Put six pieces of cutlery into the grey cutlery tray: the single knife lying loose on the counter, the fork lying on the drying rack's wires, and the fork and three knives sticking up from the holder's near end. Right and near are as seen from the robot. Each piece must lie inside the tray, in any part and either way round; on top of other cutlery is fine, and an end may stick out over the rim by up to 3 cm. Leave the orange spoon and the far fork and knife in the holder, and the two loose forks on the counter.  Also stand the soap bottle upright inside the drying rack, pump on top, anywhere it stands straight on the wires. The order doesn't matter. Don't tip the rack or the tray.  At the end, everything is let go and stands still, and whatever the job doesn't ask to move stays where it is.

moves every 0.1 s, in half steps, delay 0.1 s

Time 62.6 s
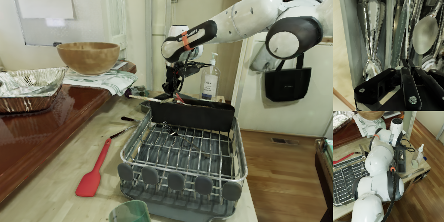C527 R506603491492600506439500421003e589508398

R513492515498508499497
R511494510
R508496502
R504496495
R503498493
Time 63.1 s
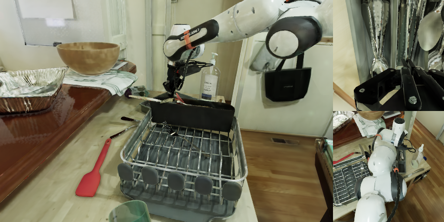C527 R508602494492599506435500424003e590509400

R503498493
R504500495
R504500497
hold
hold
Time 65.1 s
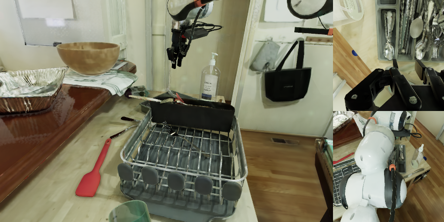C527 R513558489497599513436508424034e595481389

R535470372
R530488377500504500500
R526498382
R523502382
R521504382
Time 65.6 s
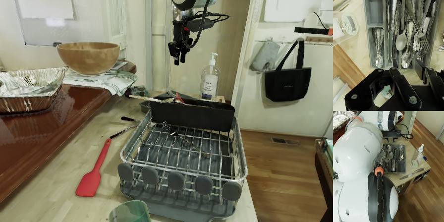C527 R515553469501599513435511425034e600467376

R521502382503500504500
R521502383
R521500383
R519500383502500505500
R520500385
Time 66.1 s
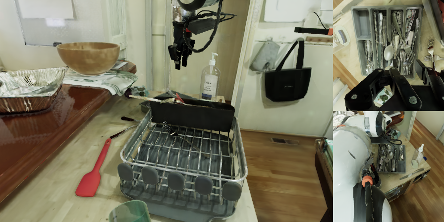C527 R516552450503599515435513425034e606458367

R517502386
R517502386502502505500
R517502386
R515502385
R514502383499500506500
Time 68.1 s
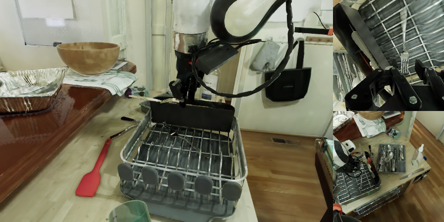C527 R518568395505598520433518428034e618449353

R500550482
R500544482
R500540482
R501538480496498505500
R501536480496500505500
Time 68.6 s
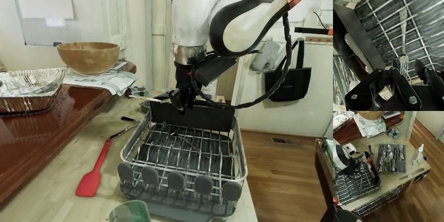C527 R518573395506598521434519428034e615450352

R501532480496500505500
R502528483496500505500
R502526483495500506500
R502522483495500506500
R502520483495500506500
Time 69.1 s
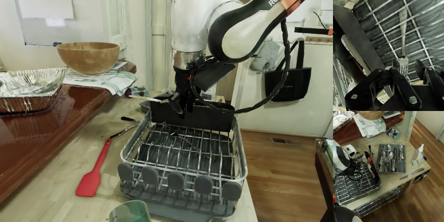C527 R518576394506598521434520427034e614451352

R502518481495500506500
R502518481495500506500
R502518481495500506500
R503514484494500504500
R503508488
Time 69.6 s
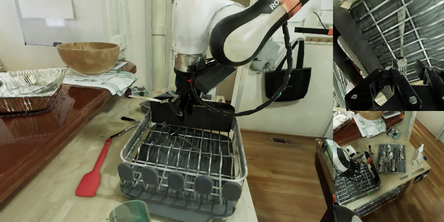C527 R518578393504598520434518427034e614451352

R503502495
hold
R500496500
R500496500
R501496498
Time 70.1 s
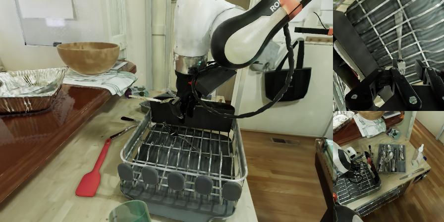C527 R518578392504598519433516428034e614451352

R500496500
R500496500
R500496500
R500496500
hold
hold
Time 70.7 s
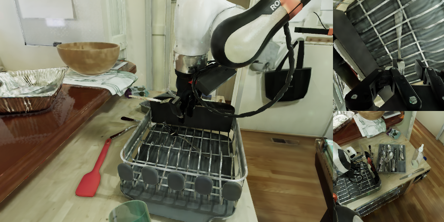C527 R518578392503598519434516427034e614451352

hold
hold
R534502499500490496484
R563502497501478494484
R588502498500470491487
R603498498502466492500
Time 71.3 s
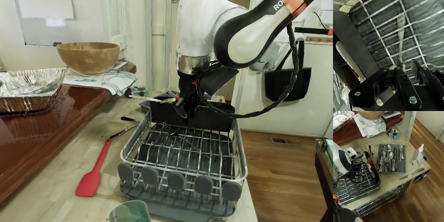C527 R523579391505598518440517422018e617449353

R607496498501462494500
R606496497501462494500
R607500498501460494500
R606502497502460496500
R603506498502462496500
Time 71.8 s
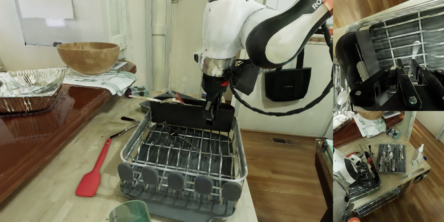C527 R541580391508598518460520411018e629445355

R589524500501472498500
R570538502502480501500
R549542504501488503500
R540540504504492502500
R533534505504494502500
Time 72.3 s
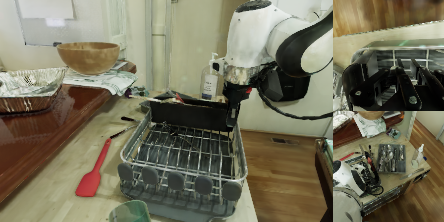C527 R554585389508598518471519406018e637443356

R522524506504496502500
R516514503
R515508501
R515506501
R520506496
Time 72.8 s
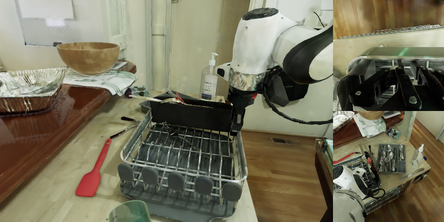C527 R556587388507598518474519406018e637443357

R523506493
R526506492
R528506489
R531506486
R530506488
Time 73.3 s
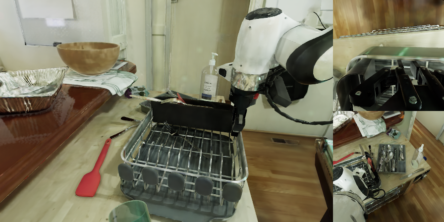C527 R557587388506598518474519405018e638443357

R528508489
R524508492504504500500
R523508493504504500500
R520508494503504499500
R520508496503506499500
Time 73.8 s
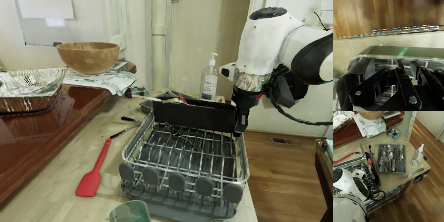C527 R559587387505598519474520405018e640442357

R520508496
R516506499
R512506499
R509504500
R506502501
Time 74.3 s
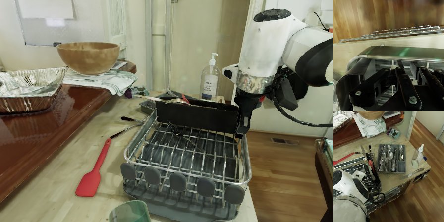C527 R560588386506598519472520406018e640442357

R504502502
hold
hold
hold
R472492507502508501516
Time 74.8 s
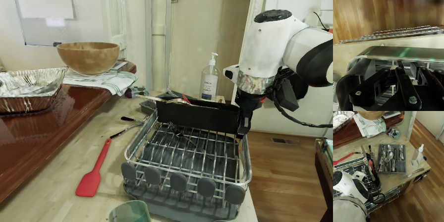C527 R561588386506598519472520406018e640442357

R444486511501516503516
R415478515502524505513
R389474518501528507500
R371474518501528507500
R366478516501528507500
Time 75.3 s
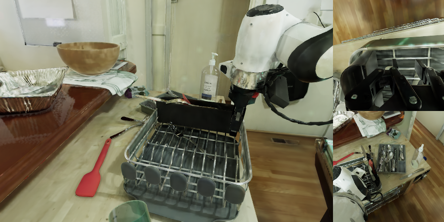C527 R553584388505598519459519411034e637443356

R365480513502528505500
R366482511502528505500
R374484508502526505500
R392488503500520504500
R403492502500518504500
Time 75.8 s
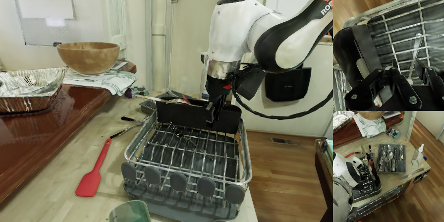C527 R536580392504598520444518419034e628445355

R414494499498514504500
R419494497498512504500
R427494494498510504500
R433494492499510502500
R437496492499508502500
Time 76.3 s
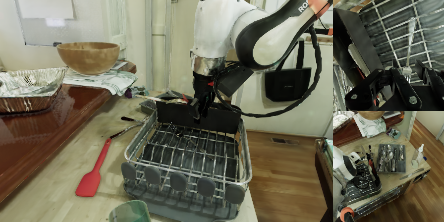C527 R528578393504598520437518424034e622447354

R440496491498506504500
R441496489496506503500
R443496490496506503500
R448496488496504503500
R452498488
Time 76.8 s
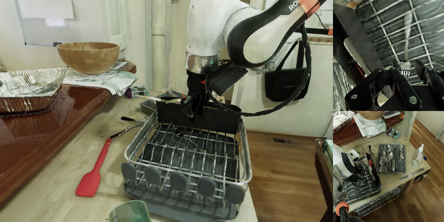C527 R525578394504598520434518427034e619448354

R458500486
R462500486
R462500486
R462500486
R466500488
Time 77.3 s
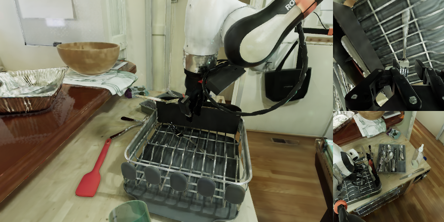C527 R523577393503598520433517427034e618449353

R476502495
R487502500
R497500505
R502498505
R505496504
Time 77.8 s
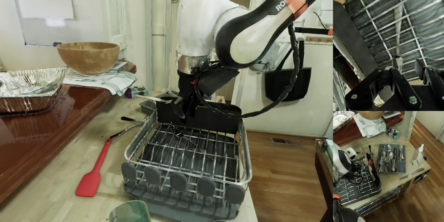C527 R519578392503598519433517427034e615450353

R505496503
R504496500
R504496497
R504496495
R504496495
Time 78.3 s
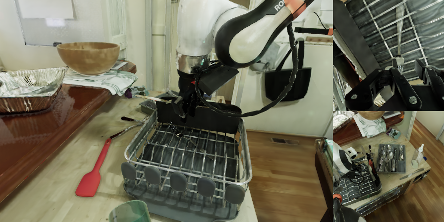C527 R519578393503598519434516427034e615450353

R504496497
R504496497
R505498498
R505498498
R505500498
R505502498
R503502499
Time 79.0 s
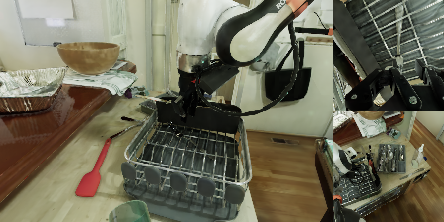C527 R520577393503598519434516427034e616450353

hold
hold
hold
hold
R501530507500500500484
R502558514500500500484
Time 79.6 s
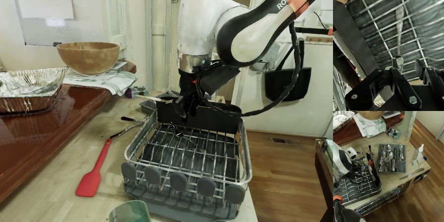C527 R520578392503598519434516427031e615450353

R499584520500500500487
R493576519
R488580521
R484574519
R482568518
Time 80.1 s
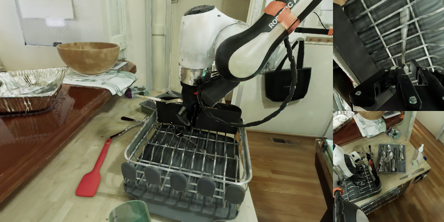C527 R523589395505598518434517427018e611453354

R483562516
R481554515
R481546513
R481540513
R480536510
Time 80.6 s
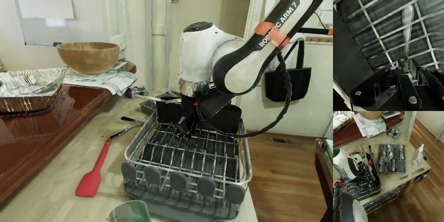C527 R523596396505598518434517427018e606456354

R479534512
R479534512
R479534512
R479528512
R478524509
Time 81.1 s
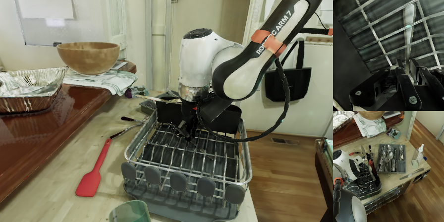C527 R524600397505598518434517427018e604457355

R478518509
R478516509
R478516509
R478516509
R480516508503500504482
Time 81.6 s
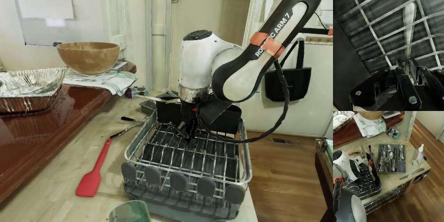C527 R523600397505598518434516427018e603458355

R485514508503500504482
R490514506502500501485
R497506505502500501491
R497506505502500501491
R497506505502500501491
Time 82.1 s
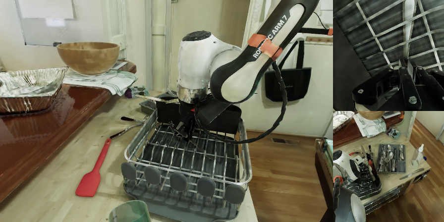C527 R521601397503598518434516427008e602459355

R497506505
R497506505
R497506505
R497506505
R497506505
R497506505
R497506505
R497506505
R497506505
R497506505
R497506505
R497506505
R497506505
R497506505
R497506505
R497506505
R497506505
R488496506505490504491
R478486505505482507491
R469480505510474511491
R469478505512470512491
R472474502513468515491
R477472498514470518491
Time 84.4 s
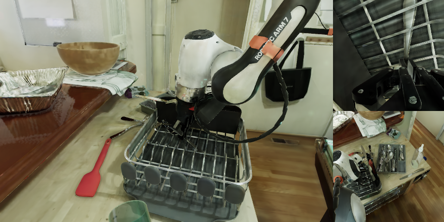C527 R515599398494597522443514419009e602459355

R481468493513472519491
R484464488512472521491
R485458484511474523491
R489454481513474524491
R491448482511480523491
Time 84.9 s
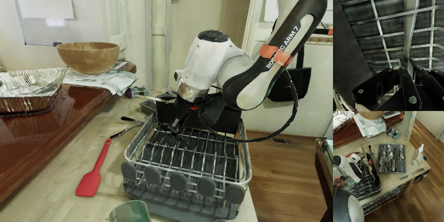C527 R509595398476593527456514412008e603458353

R493442483509488522491
R492434485505494518491
R493426488502498514491
R501402489499500506491
R509378491497502501491
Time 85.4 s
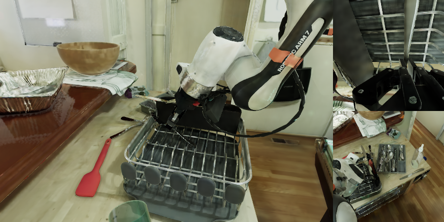C527 R503585398464589530460514410008e607455351

R516358499492500480491
R522344504489498464491
R521336512483496452491
R519334516481494447491
R522354542479496452491
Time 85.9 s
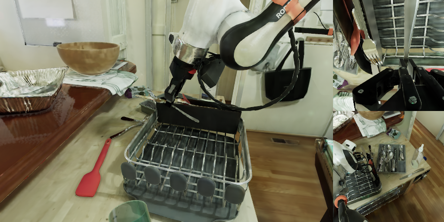C527 R504564402482595525462516409008e616450355

R524376565478500458491
R528420585480504473491
R529456592484508483491
R526484588486508491491
R528496585488510497491
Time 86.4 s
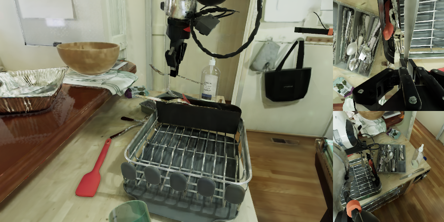C527 R508549418496599514462512408008e617450359

R526496584489510499491
R529492583488510501491
R528488585488510503491
R525488585489510504491
R525488585489510504491
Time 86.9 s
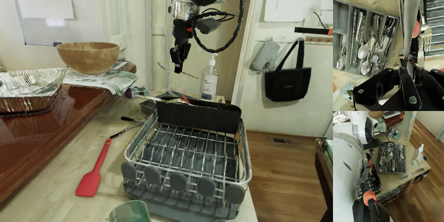C527 R513551435494599509456505411008e614453365

R523496582489510504491
R523502582488512506491
R522506579487512505491
R516526568488512506491
R512544559488510506491
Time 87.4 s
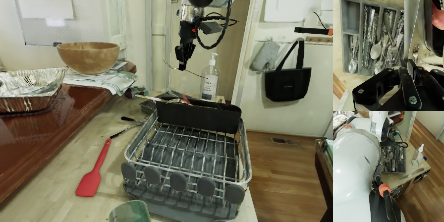C527 R517554452489599504448498414008e611456371

R507556546488510506491
R498568532490508506491
R492574521492508507491
R489578510492508507491
R487578505492506507491
